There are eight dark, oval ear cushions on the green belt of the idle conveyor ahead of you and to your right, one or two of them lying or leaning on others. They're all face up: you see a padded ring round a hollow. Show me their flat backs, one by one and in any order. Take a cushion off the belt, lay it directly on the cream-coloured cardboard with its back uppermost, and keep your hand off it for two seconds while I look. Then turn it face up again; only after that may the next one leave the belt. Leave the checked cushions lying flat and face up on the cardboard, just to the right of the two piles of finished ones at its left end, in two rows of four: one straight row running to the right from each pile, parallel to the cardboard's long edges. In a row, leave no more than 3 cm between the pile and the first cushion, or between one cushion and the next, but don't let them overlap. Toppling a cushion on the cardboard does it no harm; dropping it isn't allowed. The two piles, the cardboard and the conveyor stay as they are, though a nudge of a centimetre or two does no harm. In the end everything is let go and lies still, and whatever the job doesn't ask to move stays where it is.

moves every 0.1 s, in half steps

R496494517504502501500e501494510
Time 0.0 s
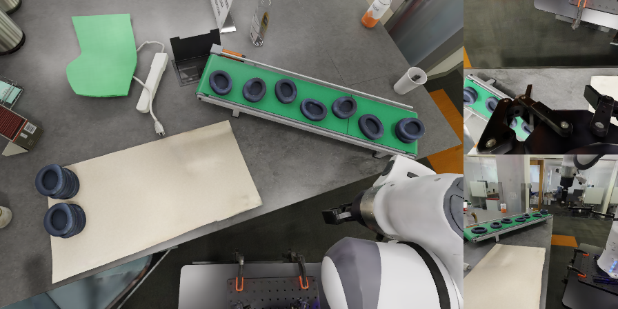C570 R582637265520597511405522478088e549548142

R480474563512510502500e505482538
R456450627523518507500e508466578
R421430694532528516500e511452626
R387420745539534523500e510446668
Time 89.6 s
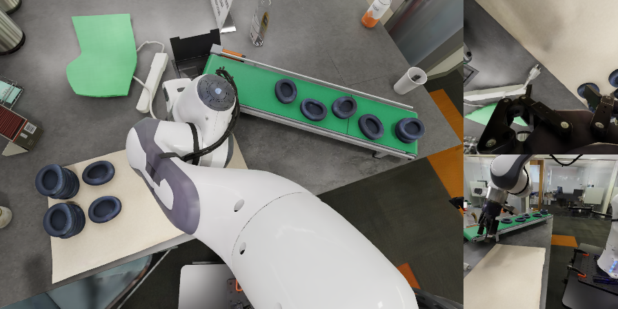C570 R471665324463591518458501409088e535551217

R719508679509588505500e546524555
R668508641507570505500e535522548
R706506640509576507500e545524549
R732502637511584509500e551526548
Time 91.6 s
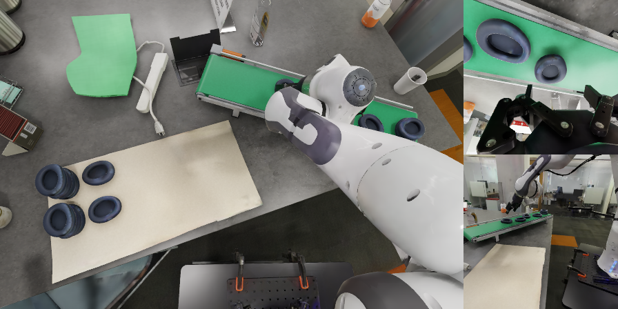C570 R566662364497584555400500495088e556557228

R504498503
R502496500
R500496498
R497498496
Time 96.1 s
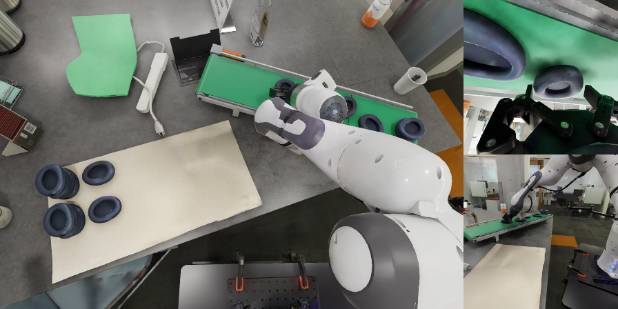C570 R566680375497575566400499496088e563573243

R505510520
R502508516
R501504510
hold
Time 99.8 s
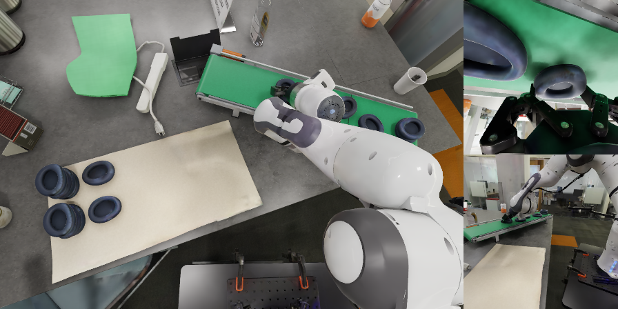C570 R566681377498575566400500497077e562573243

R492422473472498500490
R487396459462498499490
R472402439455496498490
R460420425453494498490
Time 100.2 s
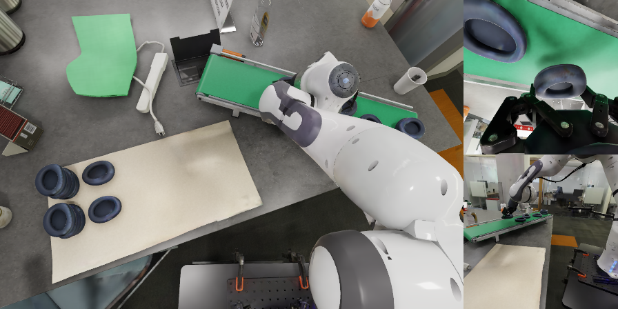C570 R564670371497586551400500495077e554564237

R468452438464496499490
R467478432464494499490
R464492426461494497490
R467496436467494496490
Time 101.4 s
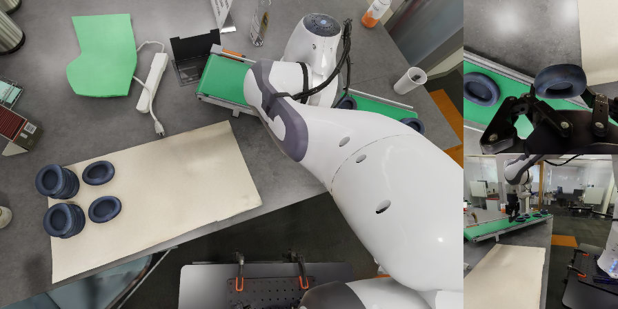C570 R547666339500600498401500486077e546556228

R459492451469492496490
R455496449467492494490
R450502444463490495490
R454504456469492496490
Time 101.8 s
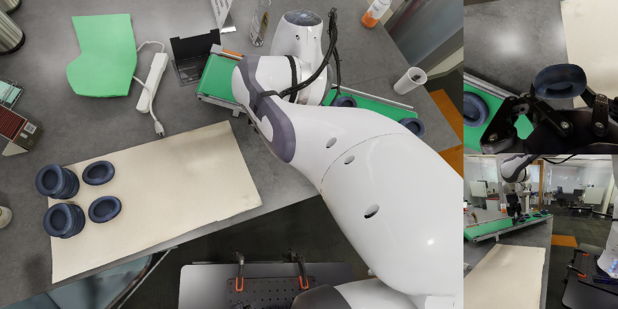C570 R542666327503598481401500483077e544556228

R450512456467492494490
R447518450465490493490
R452516460467490494490
R448518458467490494490
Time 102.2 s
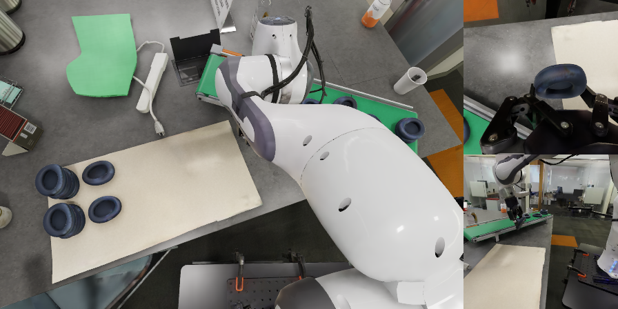C570 R536668317508593465402501480077e541559230

R445520453463490495490
R450516460467492494490
R446520457467492494490
R443520451465490493490
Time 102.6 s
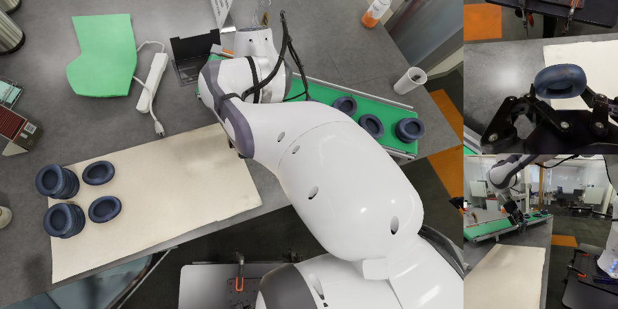C570 R530671307513585450403501477077e538563234

R448518458467492494490
R446520455465490495490
R443520451463490493490
R448518460467492494490
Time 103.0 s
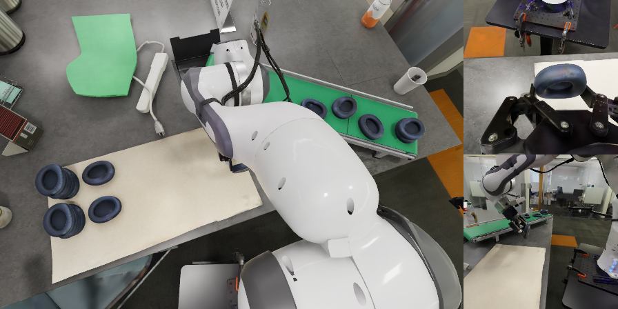C570 R525674297519574436404502473077e534568238

R446520457467492492490
R443522451465492493490
R448518458469492494490
R448534460467492494490
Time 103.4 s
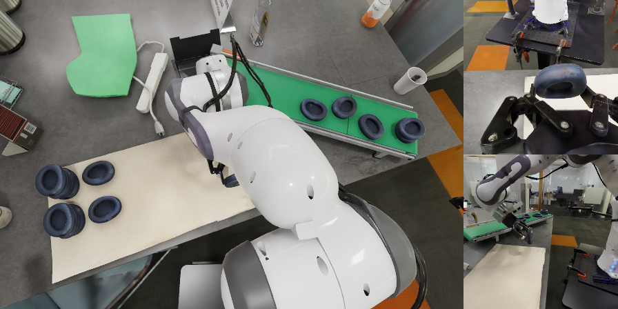C570 R519677288525562426405503470077e530574242

R449546462463494493490
R456566472463496493490
R459582483465496495490
R467586498471498498490
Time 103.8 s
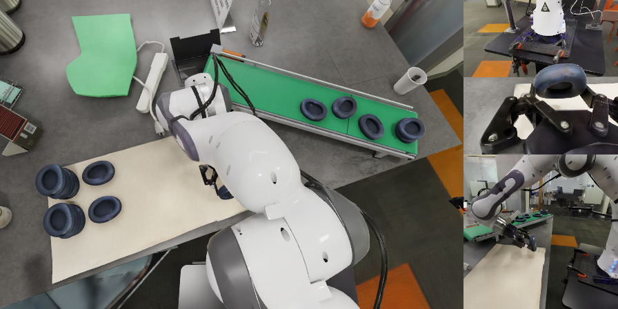C570 R516685281531547417406503467077e525585247

R471580508476500499490
R474554514484502502490
R474530516488502504490
R474510516493502507514
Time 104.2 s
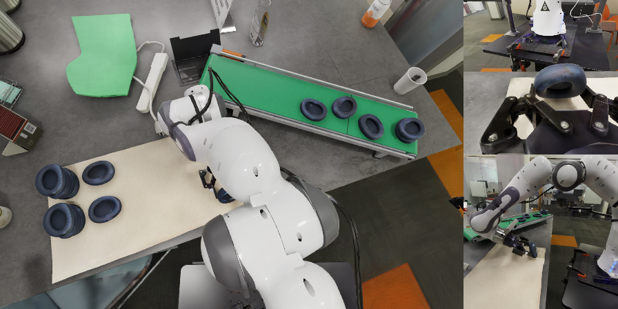C570 R516694280533539414406504466077e523597252

R474504516497502506511
R476504513499502508511
R477504511497502508506
R479504507497502506500
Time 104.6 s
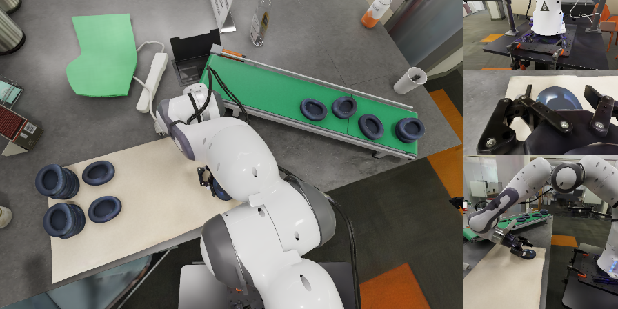C570 R515694281533539414406503466088e523599252

R483502506497502506500
R486502504499502506500
R492500503
hold
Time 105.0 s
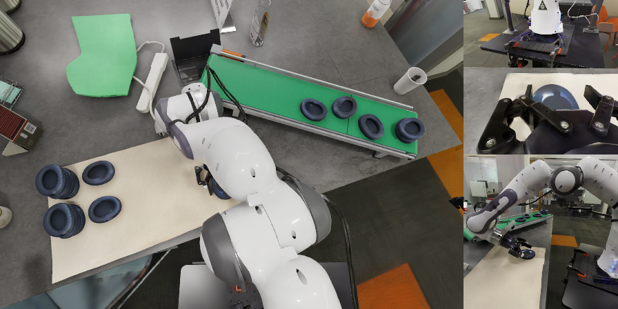C570 R512695282531539414406501466088e523601253

hold
R502496498
R494488519
R485478538
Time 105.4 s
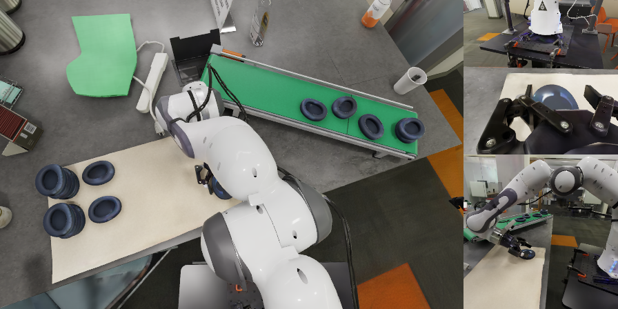C570 R512693283531539413406500467088e523602253

R476468564513500504500
R473470574521500507500
R478478561521500507500
R481476553528500510500
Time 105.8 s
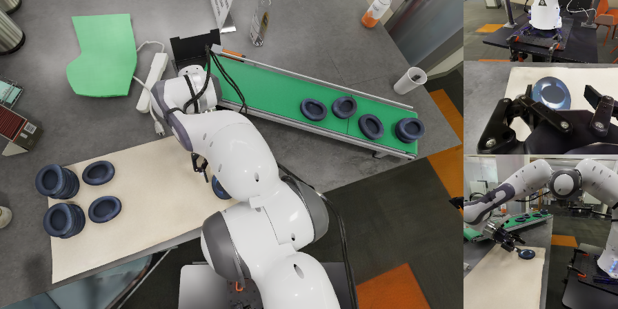C570 R509689292529547417406500467088e523603253

R484476546536500511500
R484474546544500514500
R485464540546500516500
R489462526542500515500
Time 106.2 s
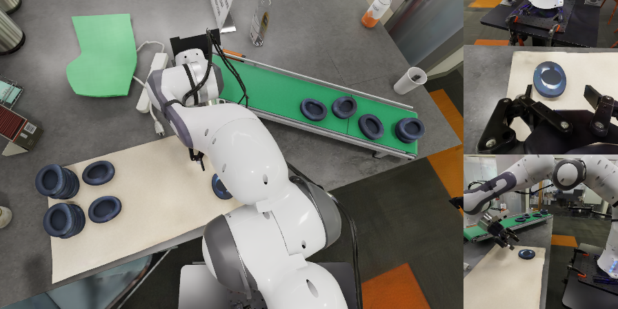C570 R506686302525565428406500467088e524594251

R494466513536500511500
R499480496523500507500
R504492485515500504500
R506502483508500501500
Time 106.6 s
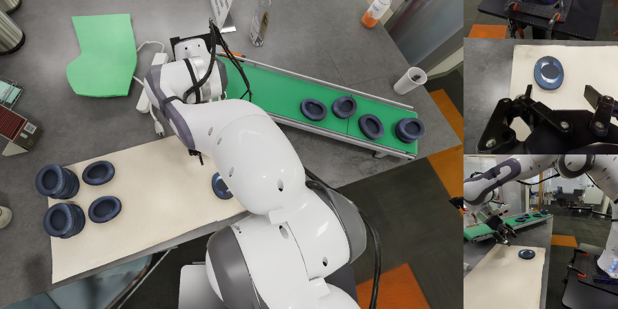C570 R505681304522573435406500467088e526584247

R504508483
R502506488
R503504490
R503500490
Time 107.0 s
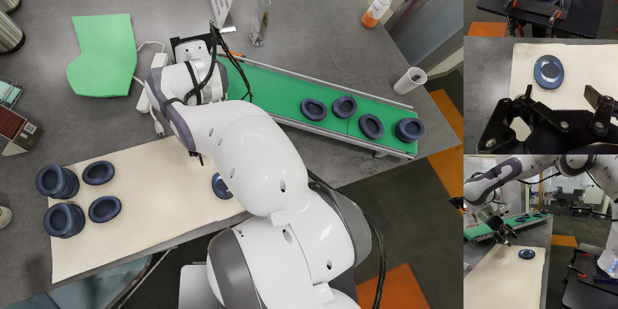C570 R505682304522575437406500467088e526582246

R504502485
R504504485
R503508490
R501508494
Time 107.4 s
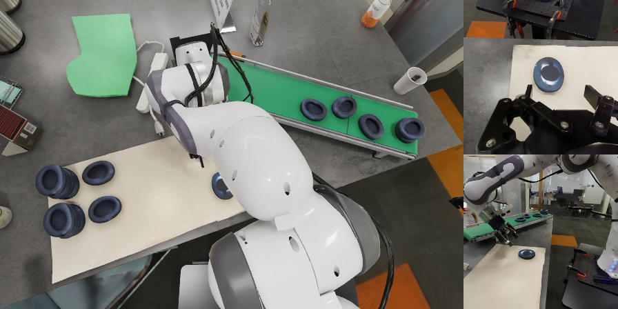C570 R505682303522575437406500467088e526580245

R500506500
R501502504
R501500506
R501500506
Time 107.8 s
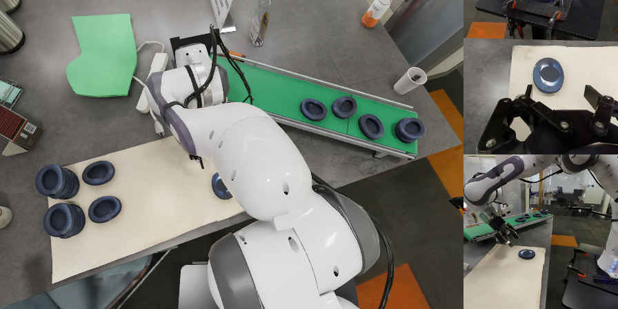C570 R505682302522575437406500467088e526580245

R501500506
R501500506
R501500506
R501500506
R501500506
R503502504
hold
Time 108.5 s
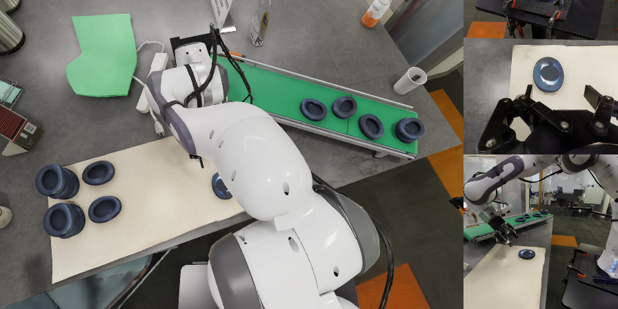C570 R505682303522575437405500467088e526580245

hold
hold
hold
hold
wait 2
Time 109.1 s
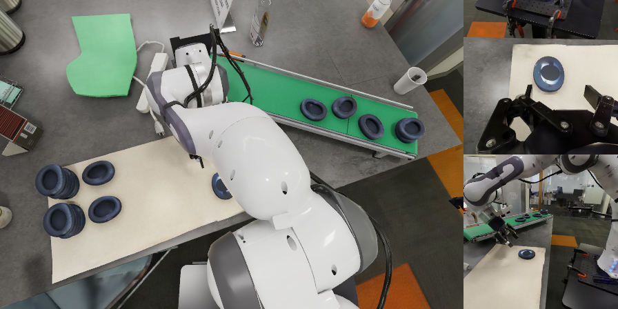C570 R505683303522575437405500467088e526580245

hold
hold
hold
hold
hold
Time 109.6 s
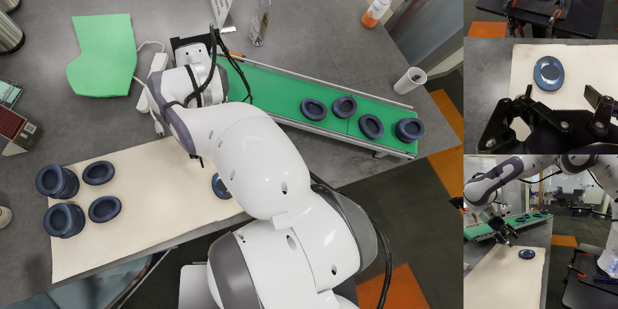C570 R505683303522575437405501467088e526580245

hold
hold
hold
hold
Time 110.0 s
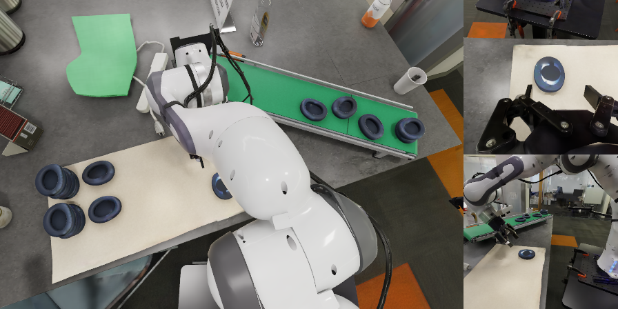C570 R505682303522575437406501467088e526580245

hold
hold
hold
hold
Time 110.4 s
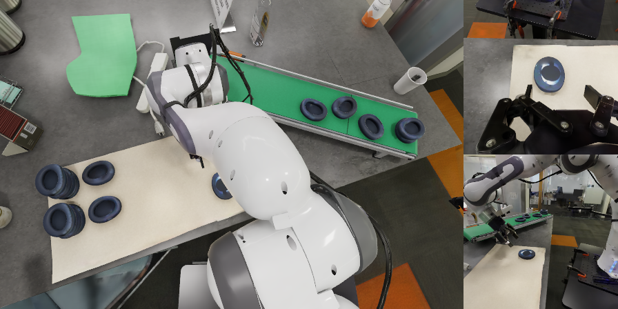C570 R505682303522575437406501467088e526580245

hold
hold
hold
hold
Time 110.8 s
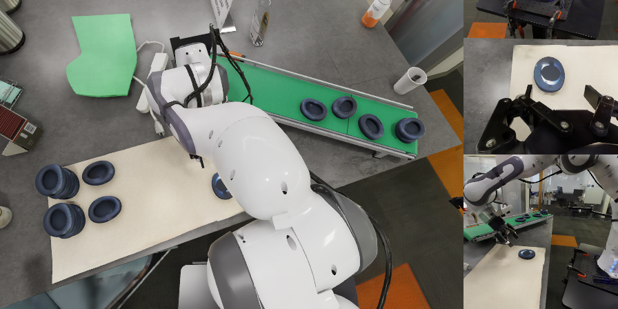C570 R505682303522575437406501467088e526581245

R503518496494500499500
R509536489490500497500
R512556484483500496500
R516570484481502494500
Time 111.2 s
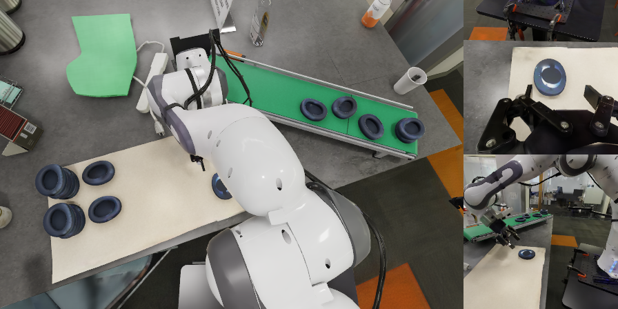C570 R506686300524571433406501467088e525584247

R518574484479502495500
R518572484479502495500
R519558475479502497500
R518546469481502496500
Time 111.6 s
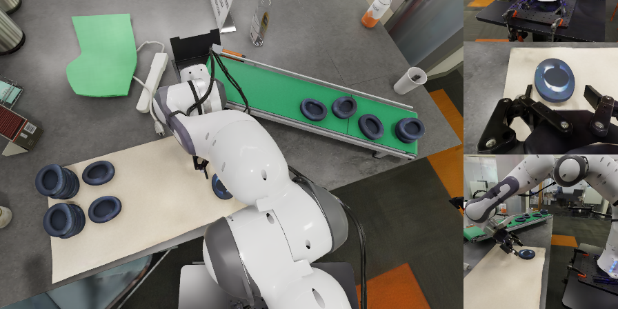C570 R509696296526562426405501468088e524593251

R513526478488502500500
R513514476490502499500
R513506474492502501500
R512504472492502501500
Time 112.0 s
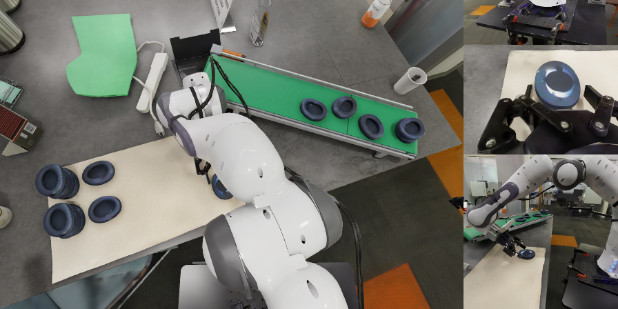C570 R511699292527558423405502468088e524596252

R511506474494502501500
R510506472
R510504472494502501500
R510504472
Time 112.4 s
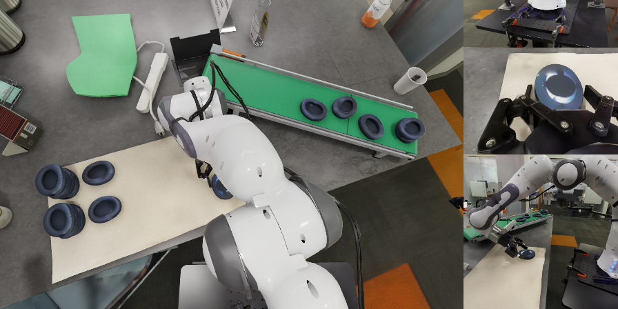C570 R512700289528555421405502468088e524596252

R510502472494502503500
R512502472
R510500472496502503500
R509498479
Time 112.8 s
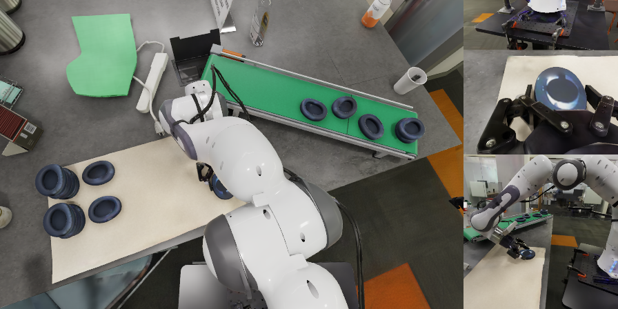C570 R513701287528553420405502468088e524596252

R506496483
R504494487
R505494489
R505494489
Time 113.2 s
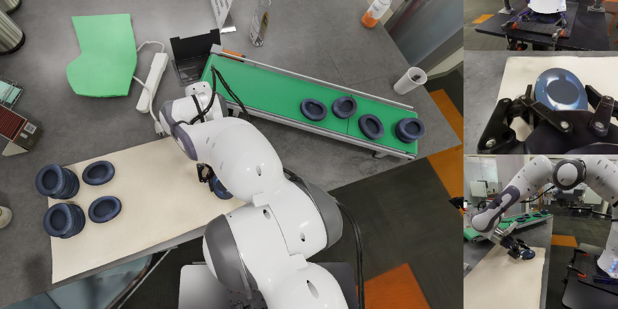C570 R513701286528553420405502468088e524595252

R505494489
R503496492
R501500494
R499502496
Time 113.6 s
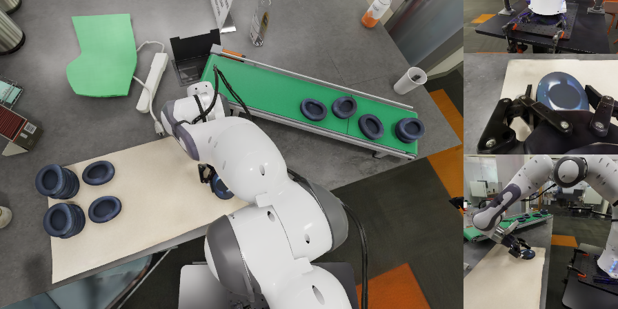C570 R514700285528553420405501468088e525593251

R496504497
R494504499
R494504499
R494502501
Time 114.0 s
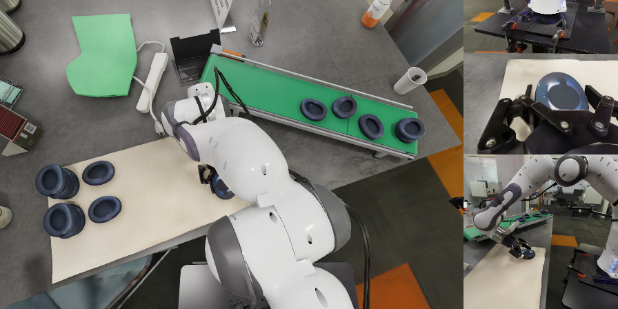C570 R514700285527554420405500468088e525592251

R496502503
hold
hold
hold
R496502503
R496502503
R496502503
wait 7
R500502500500500498460
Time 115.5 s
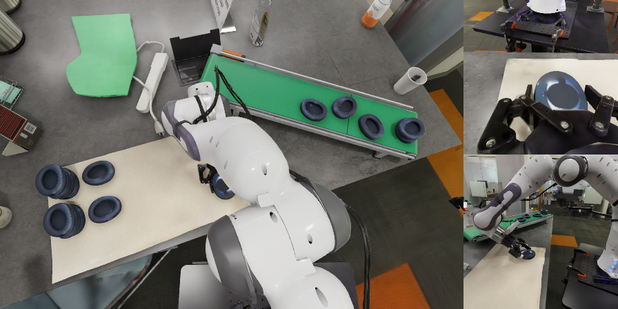C570 R514700285526554420405500468087e525592251

R500502500500500498460
R500500500500500498460
R500500498500500498460
R500500498498500498460
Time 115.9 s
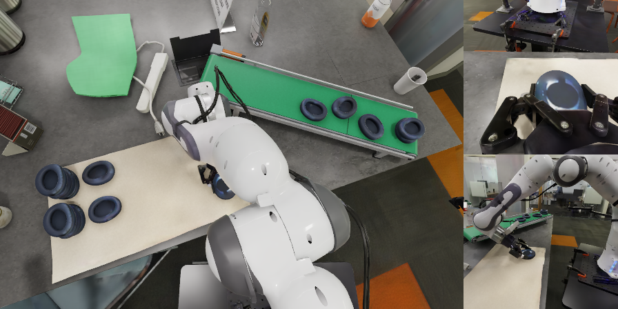C570 R513700285526554420405500469077e525593251

R502500498498500498460
R502500498498500498460
hold
hold
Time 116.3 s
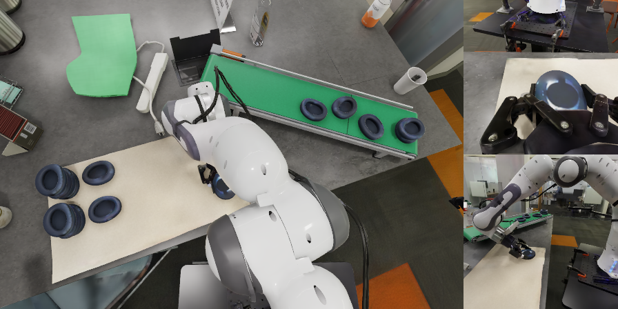C570 R513700285526553420405500469077e525593251

hold
hold
R500476498508498503490
R500452498517498506490
R498418500532498512490
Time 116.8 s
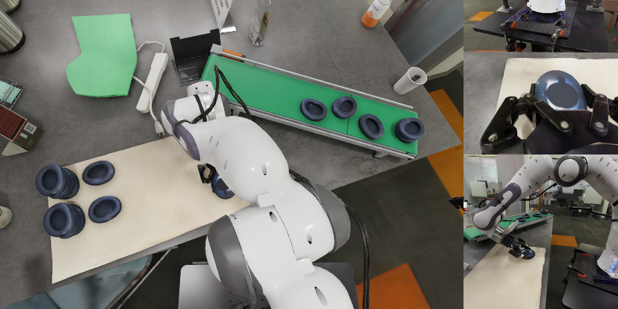C570 R513699286526556421405500469077e526590250

R496386499545496516490
R487376494553490519490
R480378485555484521490
R471406480551474520490
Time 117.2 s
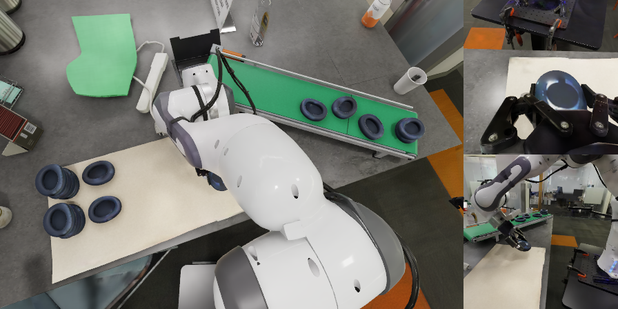C570 R508684291522574437406499467077e528572239

R465434478549466520490
R459466483545458518490
R456486490541454519490
R455494496539450521490
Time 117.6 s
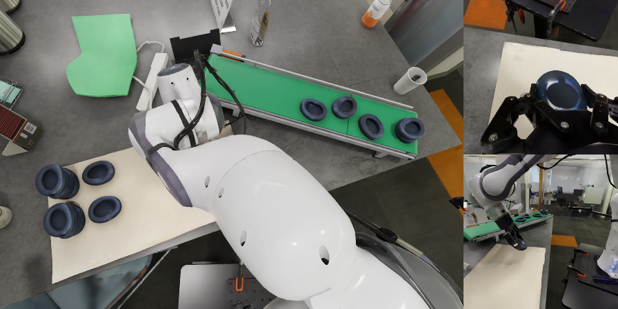C570 R498679291522587457412499453077e529559227

R454494502537450523490
R454490504538450525490
R452486506536448526490
R452484506536448526490
